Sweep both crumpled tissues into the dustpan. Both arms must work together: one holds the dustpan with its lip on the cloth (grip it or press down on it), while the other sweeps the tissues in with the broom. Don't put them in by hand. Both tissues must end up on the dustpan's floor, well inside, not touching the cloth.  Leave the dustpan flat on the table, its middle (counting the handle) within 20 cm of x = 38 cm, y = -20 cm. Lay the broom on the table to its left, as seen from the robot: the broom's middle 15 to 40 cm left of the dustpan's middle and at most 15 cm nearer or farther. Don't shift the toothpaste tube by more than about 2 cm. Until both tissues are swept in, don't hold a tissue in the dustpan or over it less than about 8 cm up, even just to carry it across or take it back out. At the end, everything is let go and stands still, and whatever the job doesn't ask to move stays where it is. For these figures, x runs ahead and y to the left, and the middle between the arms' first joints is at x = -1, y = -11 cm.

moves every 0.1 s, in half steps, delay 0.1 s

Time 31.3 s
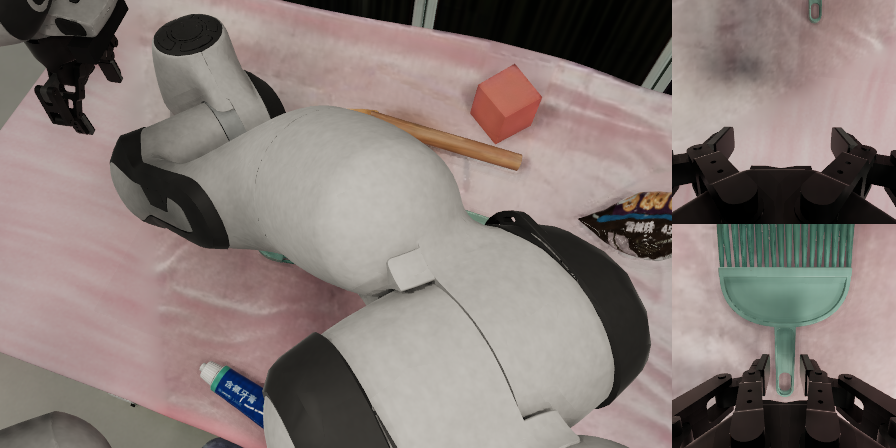C562 R461706364499600499478499403034e515591271 L420678388510599497475499403084e417556287

R500526519501506497516 L499496496
R499518515499504498505 L499496496
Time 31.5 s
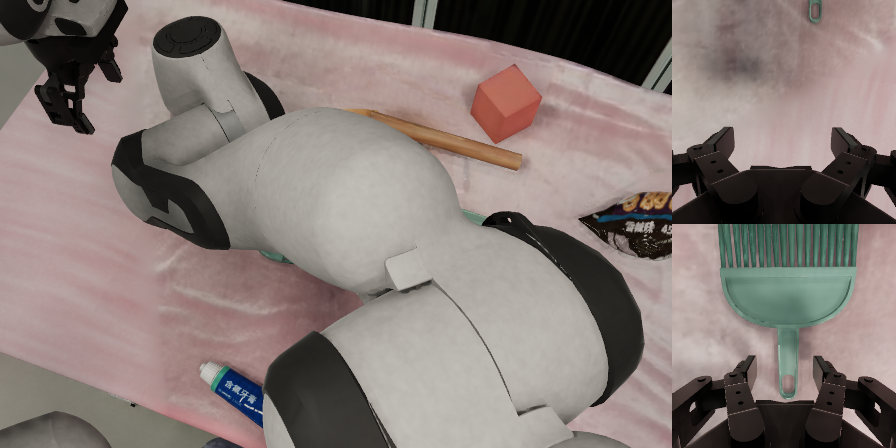C562 R461708365500600499477499403054e514593272 L420678388510599497475499403084e417556287

R496504514 L501496496
R498492511 L501496496
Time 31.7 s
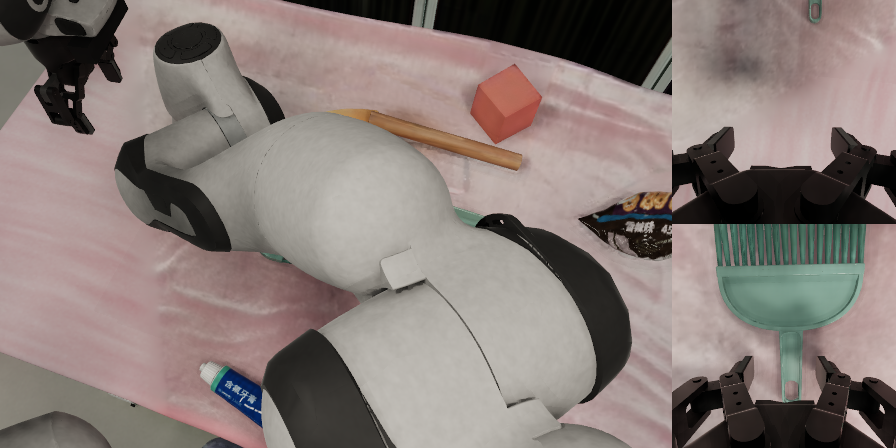C562 R461711365501600499475499403056e514595273 L420678388510599497475499403084e417556287

R498486507 L501496496
R500488500 L501496496
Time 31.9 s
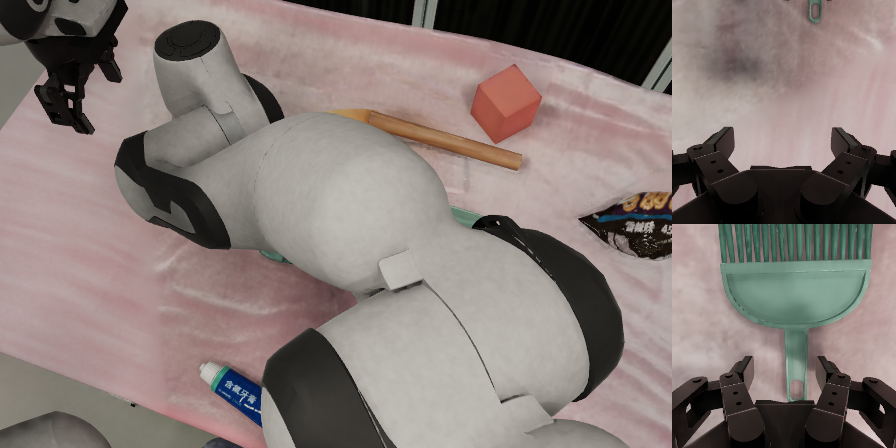C562 R461711367501600499475499403056e514596274 L420678388510599497475499403084e417556287

R501494496 L501496496
R502498493 L501496496
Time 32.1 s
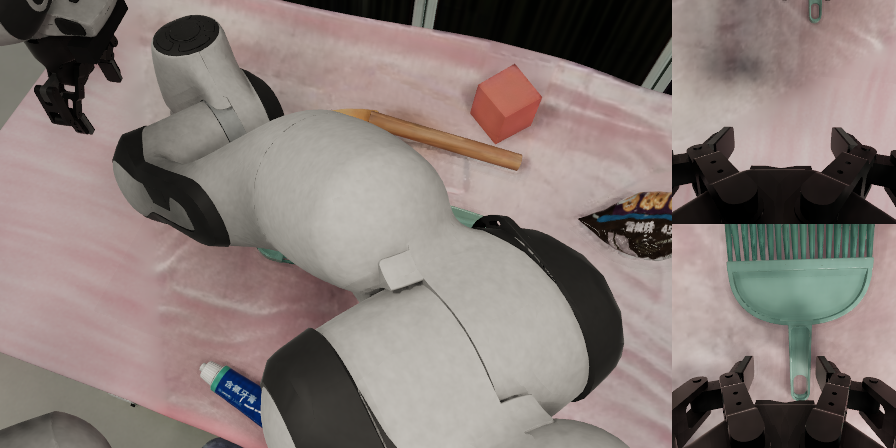C562 R461710367501600499475500403056e514596274 L420678388510599497475500403084e417556287

R501498491 L501498496
R502498493
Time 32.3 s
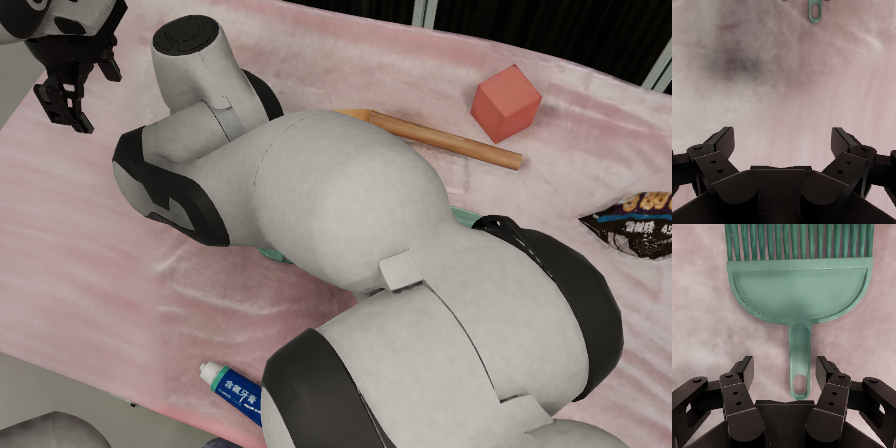C562 R461710367501600499475500403056e514596274 L419678388510599497475500403084e417556286

R502496493 L501502497
R504472492 L501502497
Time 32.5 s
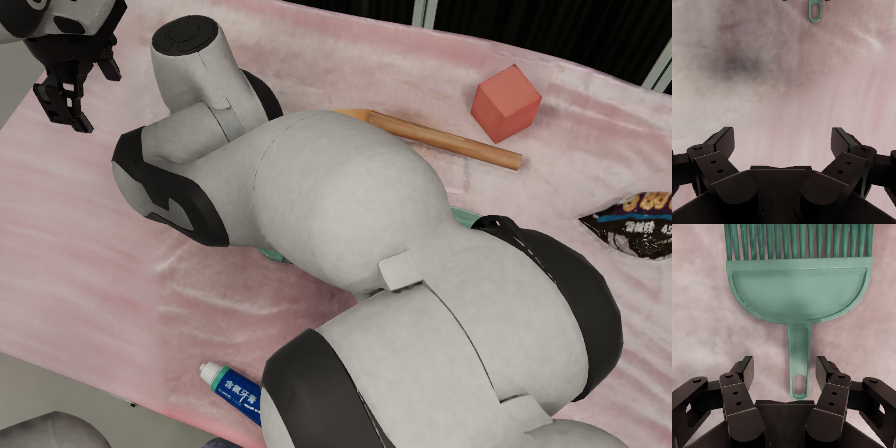C562 R460710367501600499475500403056e514596274 L419678387510599497475499403084e417556286

R504446494
R504400492
R504362492
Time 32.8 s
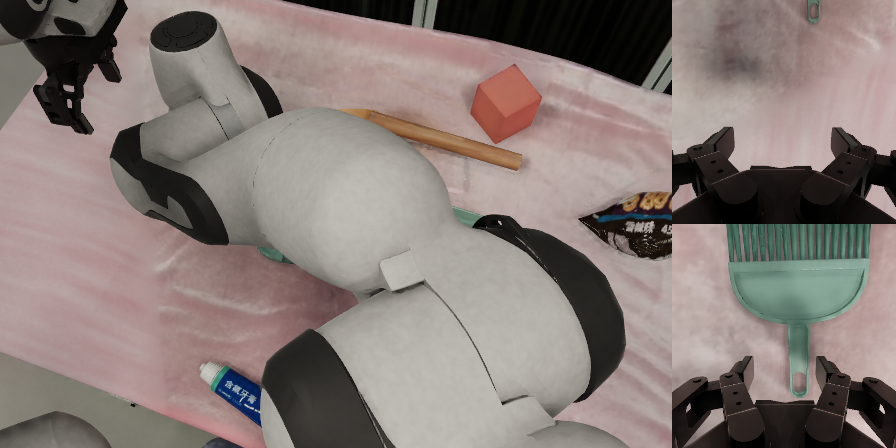C562 R461707367501600499475500403056e514595273 L420678387510599497475499403084e417556286

R503360490501500502529
R500374489501500502529
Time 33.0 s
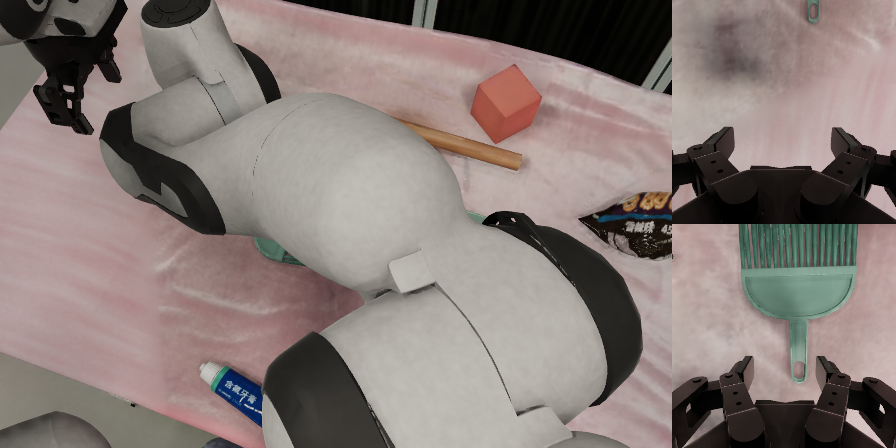C562 R461698368502600500475500403057e515591271 L420678387510599497475499403084e417556286

R502420487499500503527
R501464485497500503515
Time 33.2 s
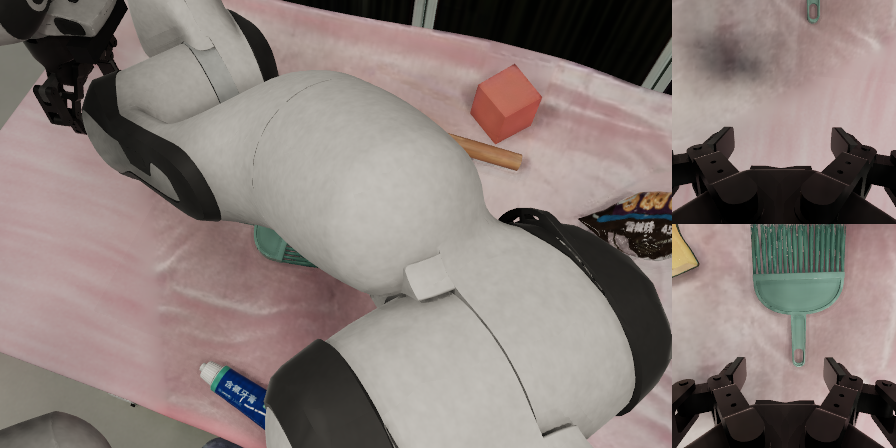C562 R461687369502600501475501403075e516587269 L420678387510599497475499403084e417556286

R501494485
R501508485
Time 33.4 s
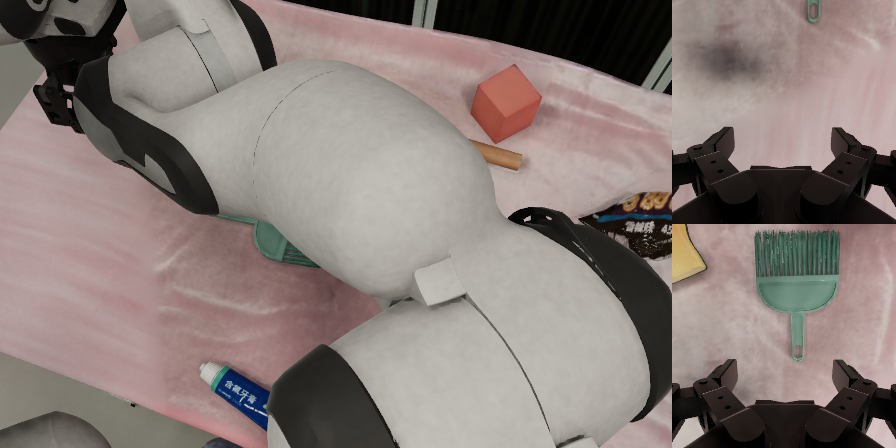C562 R461683368502600501475501403085e516585268 L419678387510599497475499403084e417556286

R500508487
R499504490
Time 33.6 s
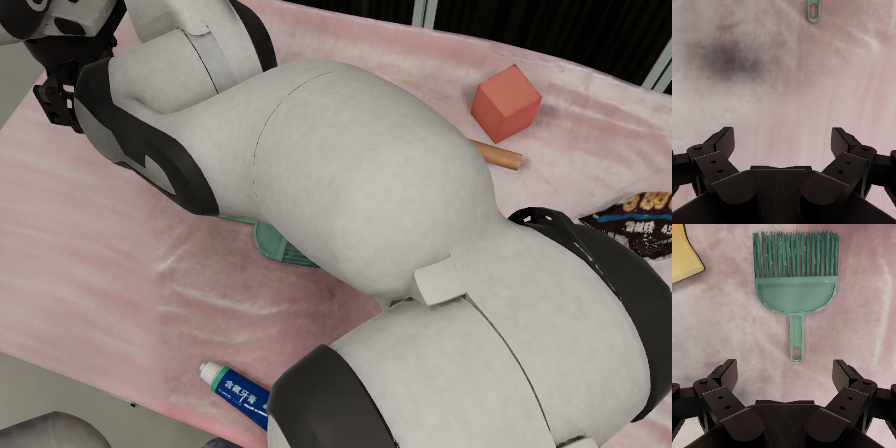C562 R461684368502600500475501403085e516585268 L419678387510599497475499403084e417556286

R497502491
R497500492
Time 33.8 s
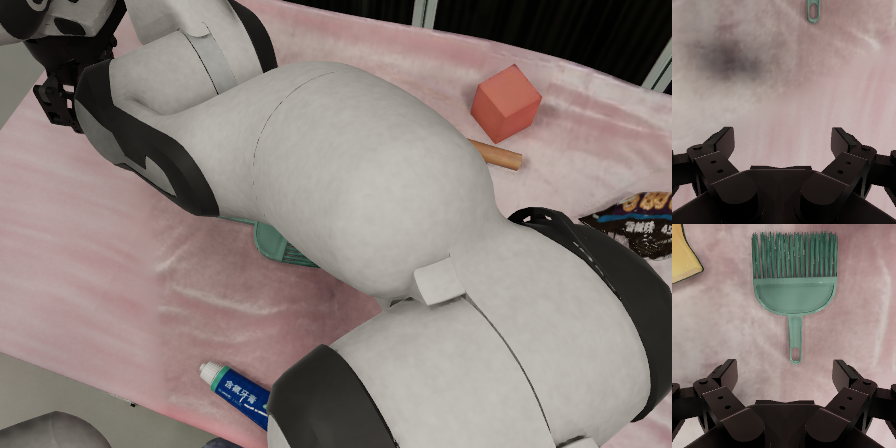C562 R461684367502600500475501403085e516585268 L419678387510599497475499403084e417556286

R498500494
R499498496
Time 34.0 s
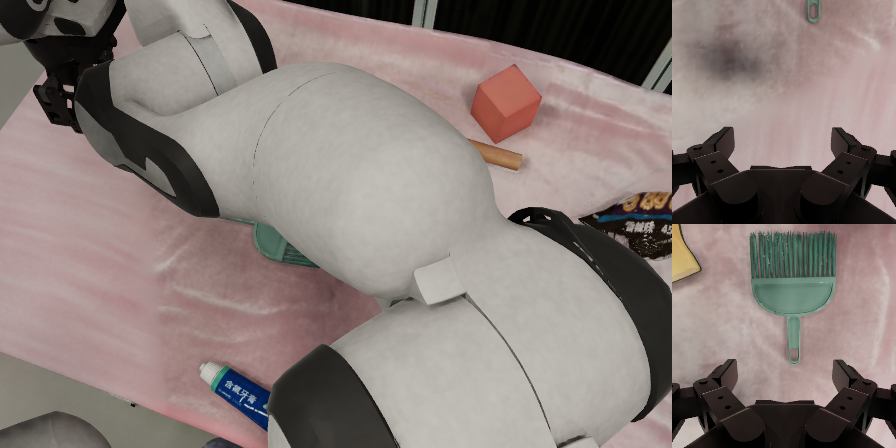C562 R461685367502600500475500403085e516585268 L419678387510599497475499403084e417556286

R499496498
R499496498
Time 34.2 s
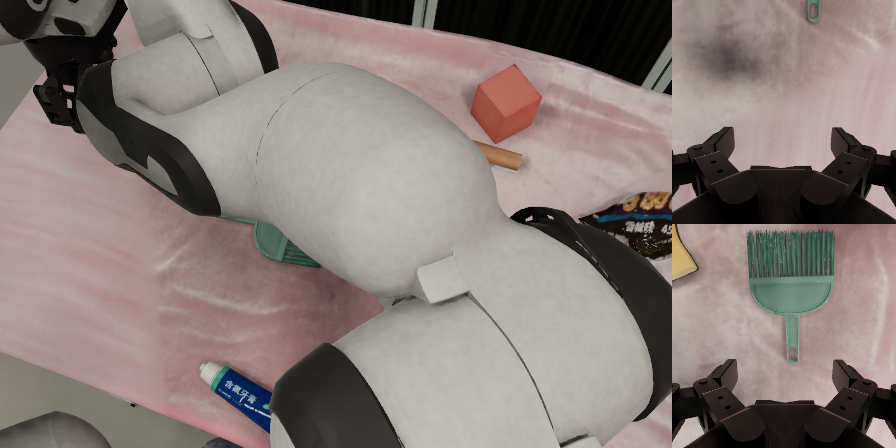C562 R461685367501600499475500403085e516585268 L419678387510599497475499403084e417556286

R499496498
hold
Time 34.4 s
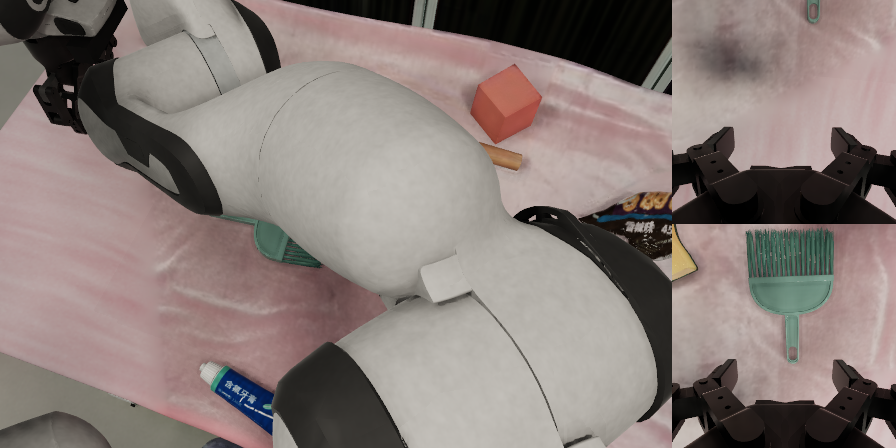C562 R461685367501600499474499403085e517584268 L419678387510599497475499403084e417556286

hold
hold
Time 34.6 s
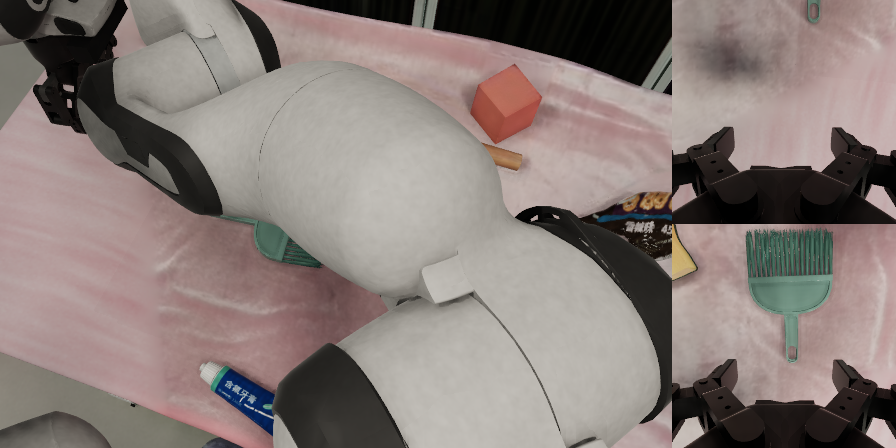C562 R461684366500600499474499403085e517584268 L419678387510599497475499403084e417556286

hold
hold
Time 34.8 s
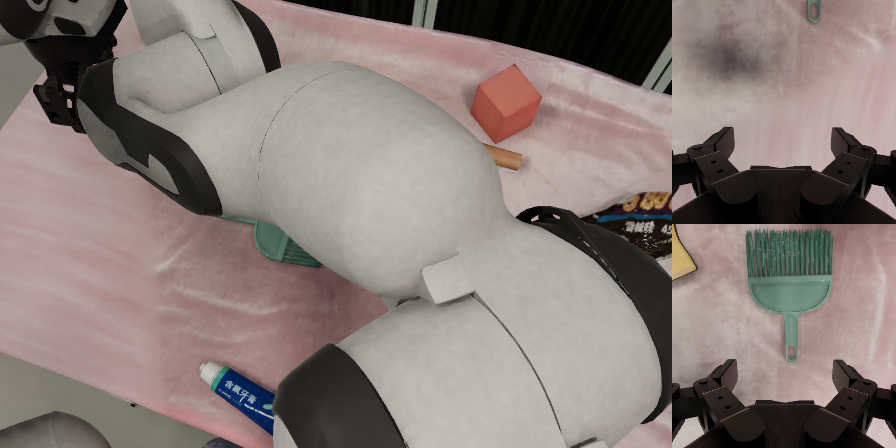C562 R461684366500600499475499403085e517584268 L419678387510599497475500403084e417556286

hold
hold
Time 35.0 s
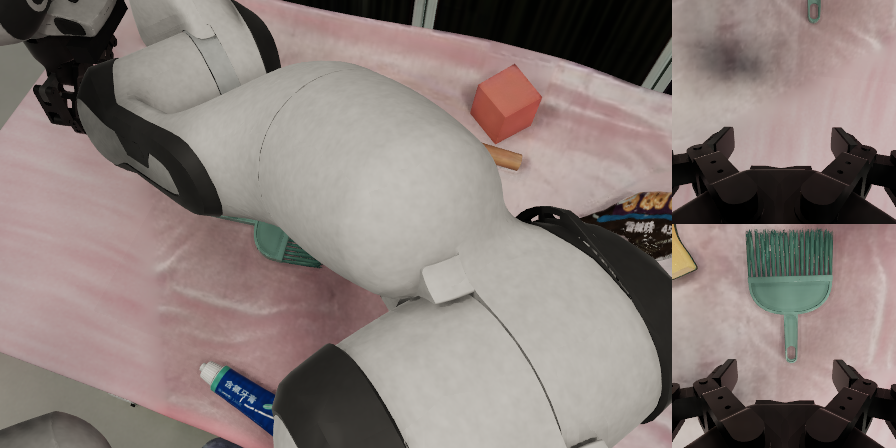C562 R461684366500600499475499403085e517584268 L420678387510599497475500403084e417556286

hold
hold
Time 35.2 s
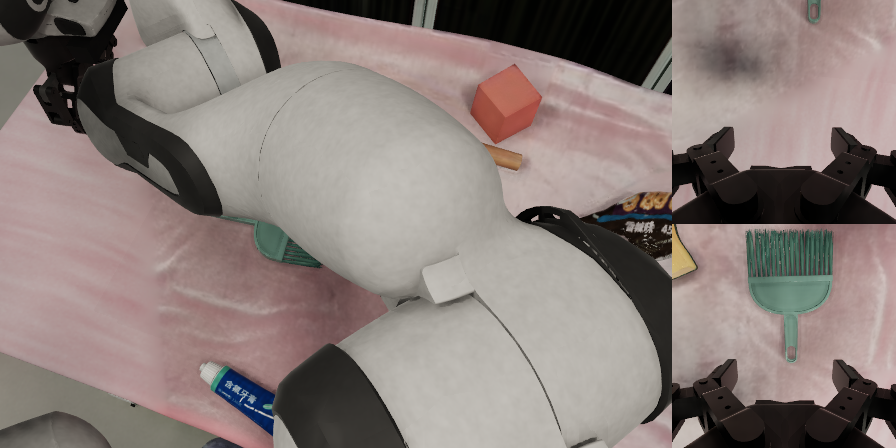C562 R461684366500600499475499403085e517584268 L420678387510599497475500403084e417556286

hold
hold
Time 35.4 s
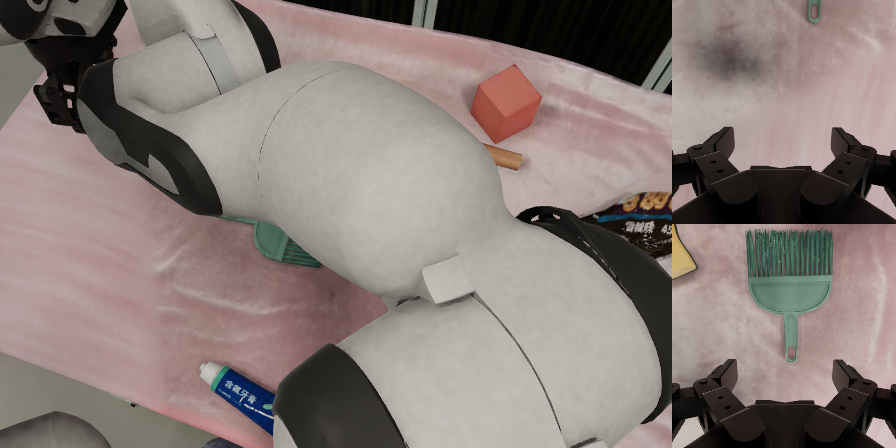C562 R461684366500600499475499403085e517584268 L420678387510599497475500403084e417556286

hold
hold
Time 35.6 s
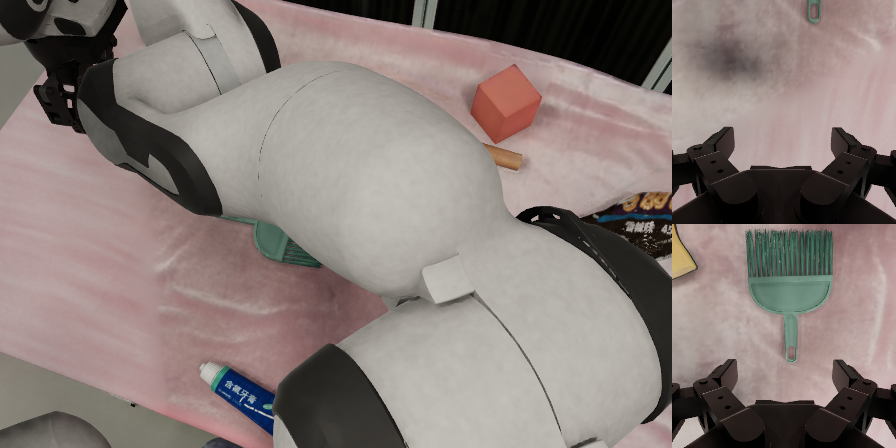C562 R461684366500600499475499403085e517584268 L420678387510599497475500403084e417556286

hold
hold
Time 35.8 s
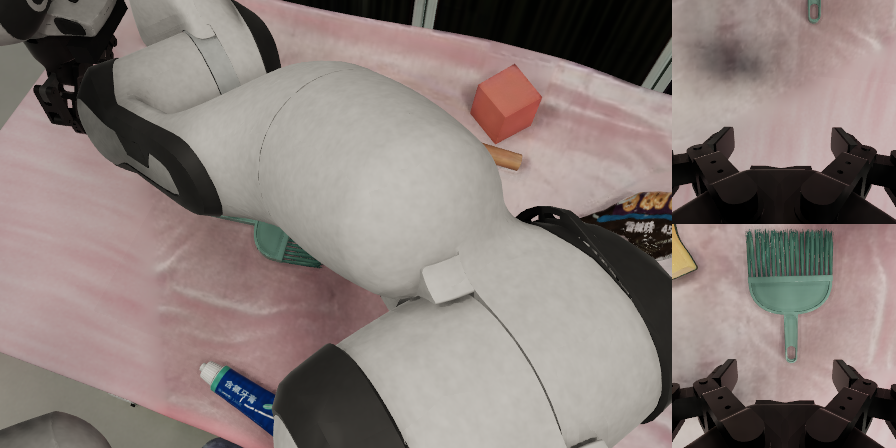C562 R461684366500600499475499403085e517584268 L420678387510599497475500403084e417556286

done
